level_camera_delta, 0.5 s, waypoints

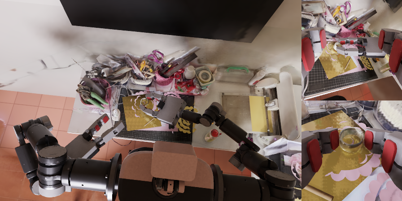R -19 1261 434, -70 57 43, 50 -3 87, 51. L -167 1066 271, 64 24 73, 71 -55 -44, 106. Camera 1296, 1 94 33, 100 -1 0

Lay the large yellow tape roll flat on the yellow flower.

R499459498500500500534 L499499502500500500500
